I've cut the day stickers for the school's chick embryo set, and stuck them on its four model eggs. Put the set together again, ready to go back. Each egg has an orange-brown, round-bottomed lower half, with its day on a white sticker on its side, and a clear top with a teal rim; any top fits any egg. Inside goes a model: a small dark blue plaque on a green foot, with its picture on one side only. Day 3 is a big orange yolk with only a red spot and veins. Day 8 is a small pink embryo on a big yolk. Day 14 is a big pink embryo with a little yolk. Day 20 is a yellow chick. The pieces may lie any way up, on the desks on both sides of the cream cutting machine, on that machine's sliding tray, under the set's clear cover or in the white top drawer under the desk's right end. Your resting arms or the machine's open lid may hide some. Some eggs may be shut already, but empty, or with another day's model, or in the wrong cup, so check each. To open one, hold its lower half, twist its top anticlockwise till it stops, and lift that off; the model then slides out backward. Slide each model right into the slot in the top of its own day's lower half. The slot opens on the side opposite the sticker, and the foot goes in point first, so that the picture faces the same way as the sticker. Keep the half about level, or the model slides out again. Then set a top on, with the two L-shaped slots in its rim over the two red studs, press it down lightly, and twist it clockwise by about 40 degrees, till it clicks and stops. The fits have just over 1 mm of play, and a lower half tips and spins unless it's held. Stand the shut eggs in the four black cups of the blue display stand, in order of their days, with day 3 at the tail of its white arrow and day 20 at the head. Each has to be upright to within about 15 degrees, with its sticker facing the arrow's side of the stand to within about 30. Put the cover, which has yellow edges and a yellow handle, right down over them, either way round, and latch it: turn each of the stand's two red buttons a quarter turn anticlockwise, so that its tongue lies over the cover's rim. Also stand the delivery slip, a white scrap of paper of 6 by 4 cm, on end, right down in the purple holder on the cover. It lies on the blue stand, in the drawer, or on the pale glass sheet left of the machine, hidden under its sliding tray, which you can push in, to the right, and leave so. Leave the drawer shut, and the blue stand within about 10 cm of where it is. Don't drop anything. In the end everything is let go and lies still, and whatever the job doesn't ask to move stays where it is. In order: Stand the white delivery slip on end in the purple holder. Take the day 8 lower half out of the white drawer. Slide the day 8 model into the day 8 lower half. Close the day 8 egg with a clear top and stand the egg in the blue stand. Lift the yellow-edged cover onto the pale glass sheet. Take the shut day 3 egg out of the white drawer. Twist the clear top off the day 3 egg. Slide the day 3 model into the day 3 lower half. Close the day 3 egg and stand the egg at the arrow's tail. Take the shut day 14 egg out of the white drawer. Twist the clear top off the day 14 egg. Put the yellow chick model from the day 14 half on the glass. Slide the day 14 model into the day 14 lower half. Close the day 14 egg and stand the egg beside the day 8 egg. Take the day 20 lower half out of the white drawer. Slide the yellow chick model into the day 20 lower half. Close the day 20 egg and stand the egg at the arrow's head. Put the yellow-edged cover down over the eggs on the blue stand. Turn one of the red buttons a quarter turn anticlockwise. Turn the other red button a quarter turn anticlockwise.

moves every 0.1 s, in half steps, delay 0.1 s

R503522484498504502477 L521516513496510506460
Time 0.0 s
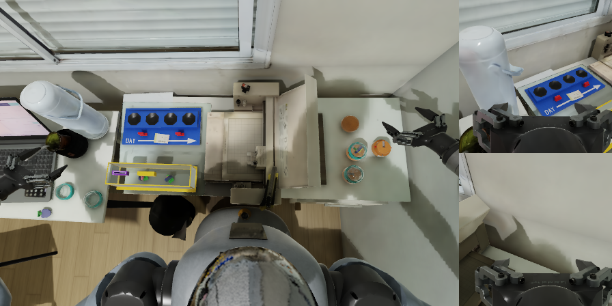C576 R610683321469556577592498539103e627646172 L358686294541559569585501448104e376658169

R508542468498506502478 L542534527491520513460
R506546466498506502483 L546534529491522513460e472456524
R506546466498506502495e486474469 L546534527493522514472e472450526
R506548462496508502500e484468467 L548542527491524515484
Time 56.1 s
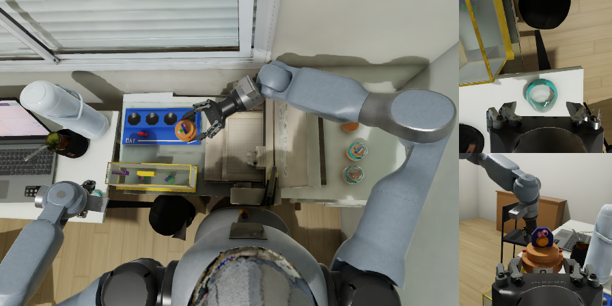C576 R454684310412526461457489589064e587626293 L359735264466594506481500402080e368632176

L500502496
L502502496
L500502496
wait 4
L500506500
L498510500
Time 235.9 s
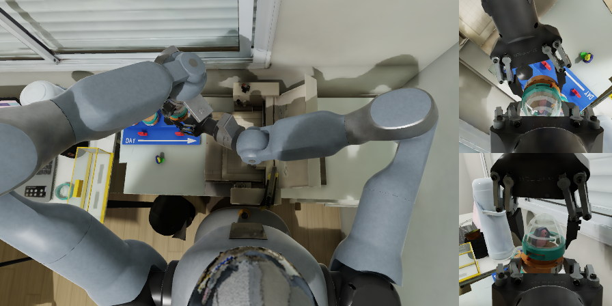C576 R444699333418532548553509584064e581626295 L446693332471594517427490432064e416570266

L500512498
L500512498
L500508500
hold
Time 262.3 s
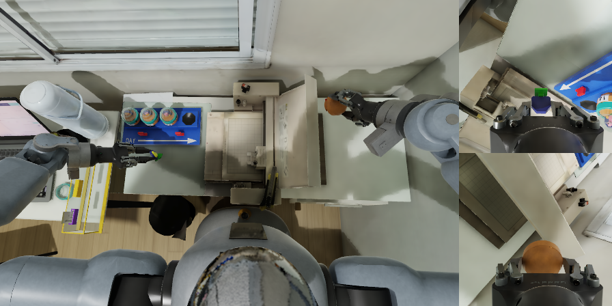C576 R564679328472581551438444554064e636615214 L423716299578561513459536584031e364605227

R442444496507500514490 L502478502491490491490
R462462498506498508490 L502486498494494496490
R460468498506498508490e500494504 L500486500492492496490
R446464499503498514490 L502480502491490491490
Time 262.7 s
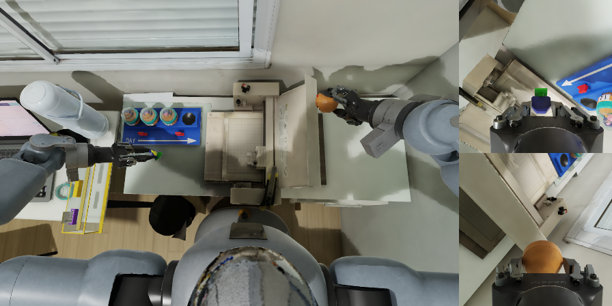C576 R555671327464576554443437552064e636614214 L423712300581557515455543579031e365603227

R434458496505498516490 L502476500491490491490
R460474498504500508490 L500484500494494496490
R454482497504498508490 L502484500492494494490
R440478500503498512490 L504480500491490489490
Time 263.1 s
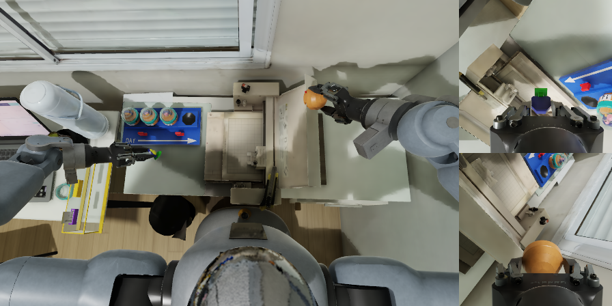C576 R545664327457571556449430550064e635611215 L424709299583554516453550573031e366601227

R430476498503496514490 L500478502489488489490
R454484497501498510490e495484516 L498484502492492496490
R452492499501498510490 L500484502492492496490
R436490502503498514490 L502480502491490491490
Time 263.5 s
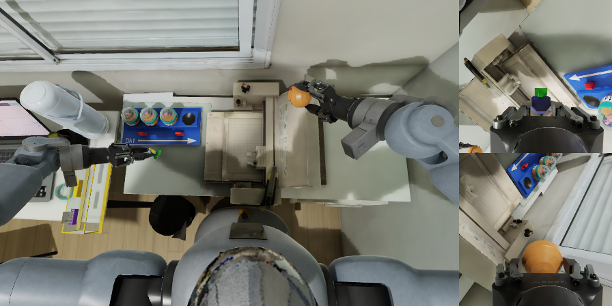C576 R534660327450566556456425548064e633605219 L424706300584550518452558566031e366600226

R424492499503496514490 L502476498489490489490
R450498499502498508490 L500484500492492494490
R450502499500498508490 L502484502490492493490
R436500500501498514490 L504480502489490489490
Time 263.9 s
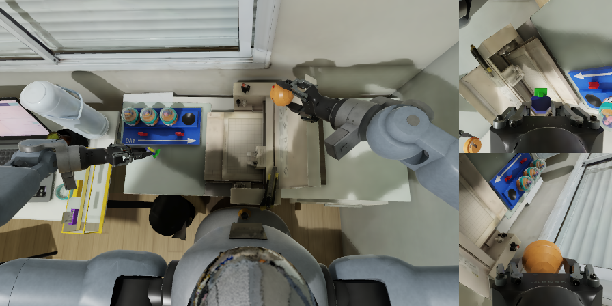C576 R522658328444560557462420547064e630600224 L424702299586547520451565558031e367599226

R424502499501496514490e481478551 L502474500487488487490
R450506497500496508490 L500484500490492493490
R448506497501496510490 L502484500490492493490
R434506498501496514490 L504478502489488489490
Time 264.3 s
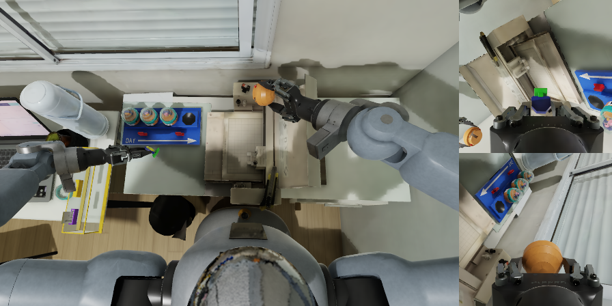C576 R510658328438554557469416545064e627596232 L425699299588543523452573549031e367597226

R422514493501496514490 L504474500485488487490
R450510495502498508490 L502482500491492491490
R450516491499496510490 L502482502491492491490
R436516494499496514490 L504478502485488487490
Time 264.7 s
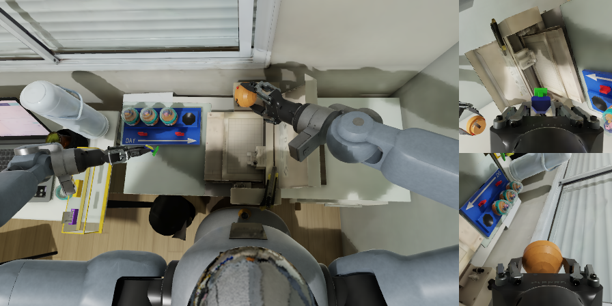C576 R499659328432547556476413544064e622593242 L426695300589538526454580539031e368595225

R428524492499494514490 L504474502483488485490
R430526490499494514490 L504474502483488485490
R432530492499496516490 L504474504483486485490
R440528490499496512490 L504478502485488487490e499498484
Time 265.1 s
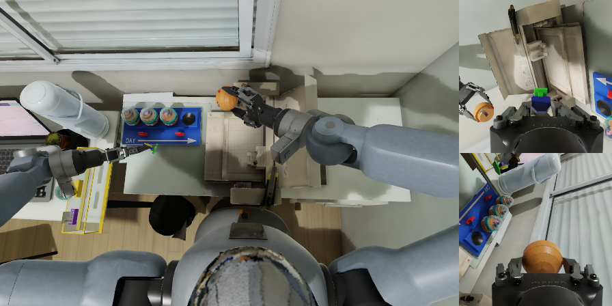C576 R485663327426539554484411543064e616594255 L426690300590532529461589524031e369594225

R443532488499494512490 L506476502483488485490e497502482
R436532490499494514490e466542570 L508470506481486481490
R452530491499496510490e475540555 L506478504485490485490
R452528491499496512490 L508480504483488485490
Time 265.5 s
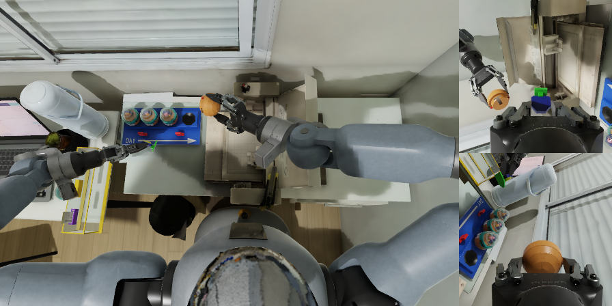C576 R474669325421533552491410543064e609599268 L427686301590526534470595509031e369593223

R443532488499496514490 L511474509477486479490
R439540484499494514490 L517478509473486476490
R443536486499494514490 L519482511473486476490
R448534491499494514490 L523490513481490481490
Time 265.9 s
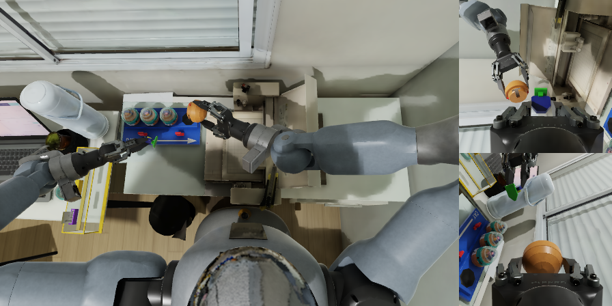C576 R463675323417525550499410543064e602607279 L430681303590518539484598490031e370593225

R453530489499494512490 L523496513487494487490
R462524492500496508490 L521498513491496489490e503500524
R472514494500498506490 L515498509494496492490e507496524
R476510495500498506490 L511500509
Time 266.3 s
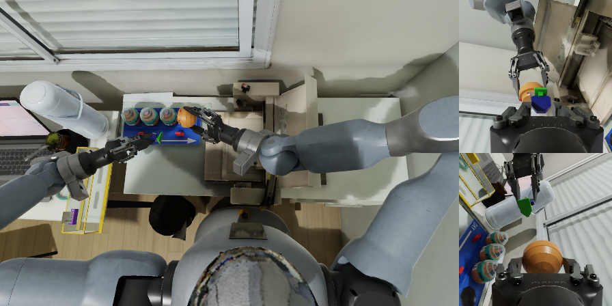C576 R455681322414519547504410544064e595616287 L434681305590514542495598480031e370593227

R478510495500496506490 L511500509
R478508495 L511498509
R484506497502498504490 L510498507e507494516
R484504495 L508498506e509492521
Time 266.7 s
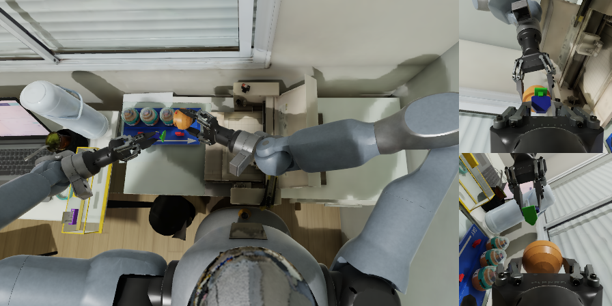C576 R451683321413516546506410544064e592620289 L436681307589513543496598479031e370593230

R486506495500498504490 L506500506
R486504495 L506498506
R486504495 L507498508
R488500495 L506498506
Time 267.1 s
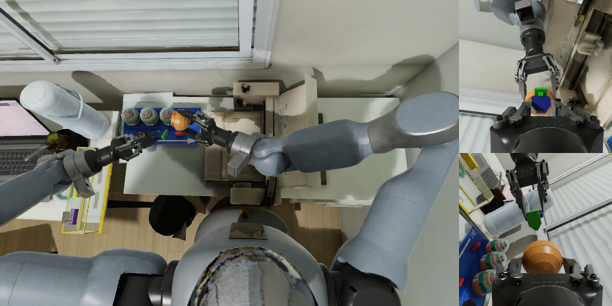C576 R450684321412515545507411545064e590622291 L437681307589513543496598479031e371593232

R494498498e500512502 L502498504e505494510
R496498498e504510500 Le505494510
hold
L500496504
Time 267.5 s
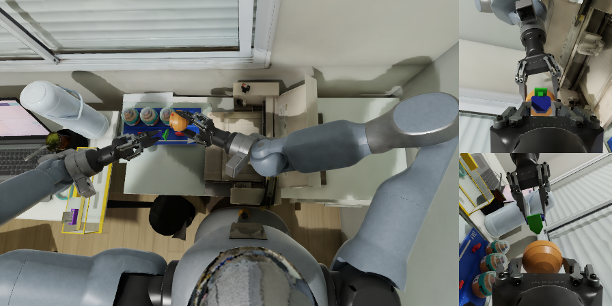C576 R449685321412515545507411545064e590623291 L437682307590513543496598479031e371592233

R498496500 L500496504
L500496502
hold
hold
hold
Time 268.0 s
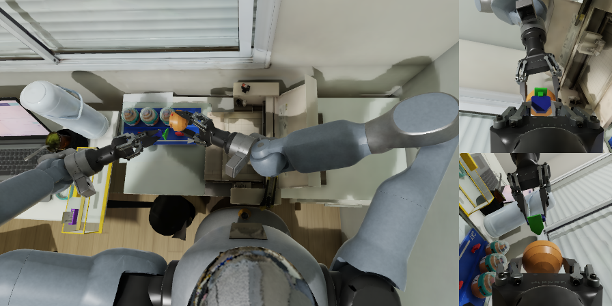C576 R448684321412515545508411544064e590623291 L437681308589513543496598480031e372592233

hold
L504504502
L506508504498496498490
L506510504498494498490
L508508502
L510506503
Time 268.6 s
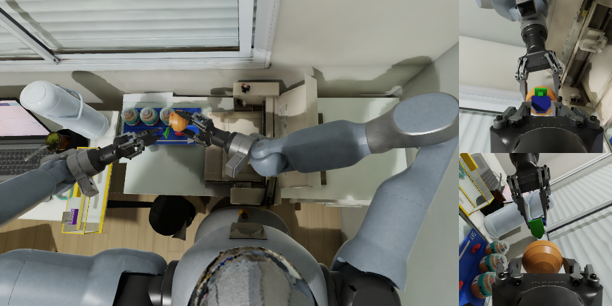C576 R448684321412515545507411544064e590623291 L438682309588512545497598480031e371593234

L510504501
L510504501e505500514
L510506503e505500518
L508504502
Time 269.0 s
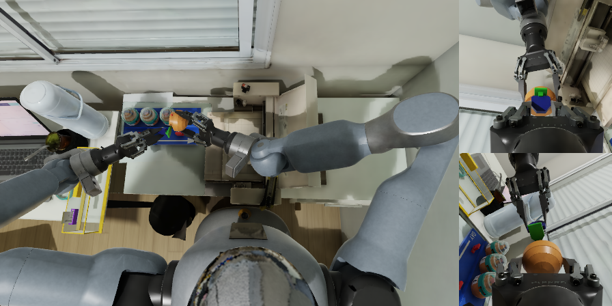C576 R448684321412515545507411544064e590623291 L440682310588512546497598480031e372593235

L506504504
L504504508
L502504506
L502504506
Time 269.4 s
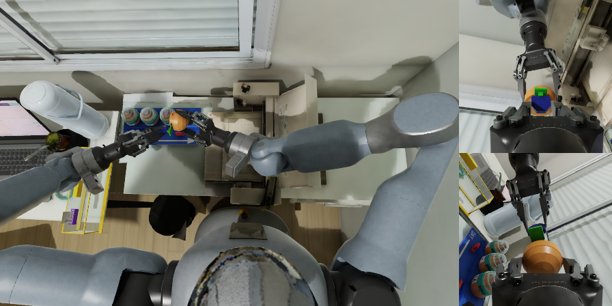C576 R449684321412515545508411544064e590623291 L440683311588512546497598480031e372593236

L502504508
L501504510e503502518
L501506512e505502520
L502506506
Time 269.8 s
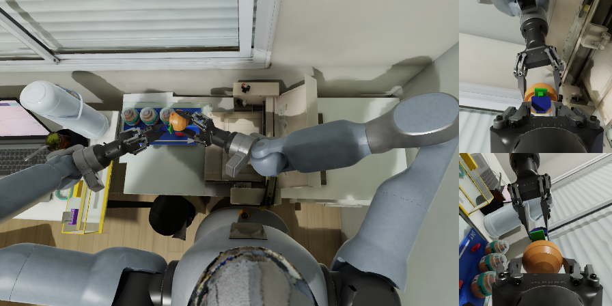C576 R449684321412515545508411544064e590623291 L441683313588512545497598479031e372594238

L502504506
L502504508
L501504512
L502504508
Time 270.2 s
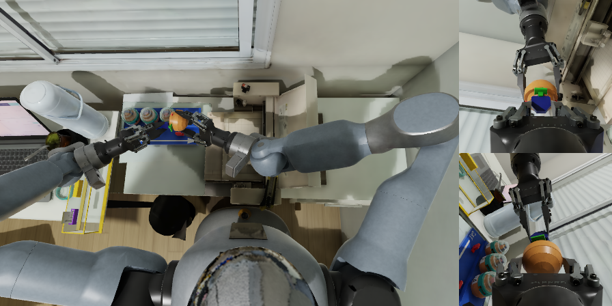C576 R449684321412515545508411544064e590623291 L441683315588512545497598480031e372594240

L502504508e505502516
L501504510e505502518
L501506512
L502504508
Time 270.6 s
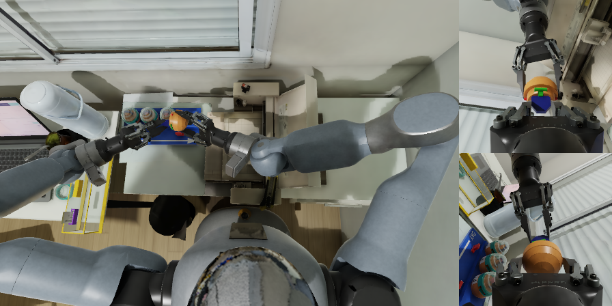C576 R448684321412515545508411544064e590623291 L441684317588512545497598479031e373595242

L502504508
L501504510
L501504512
L502504508e507500518
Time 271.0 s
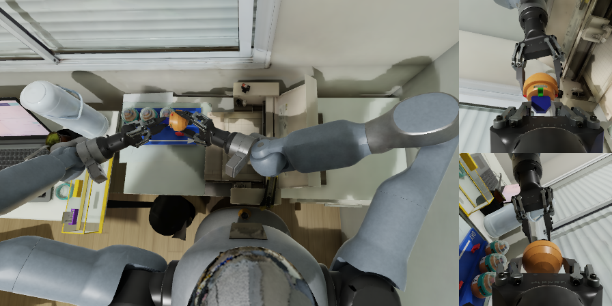C576 R448684321412515545508411544064e590623291 L441684319588512545497598479031e373595243

L500502504e507498514
hold
hold
hold
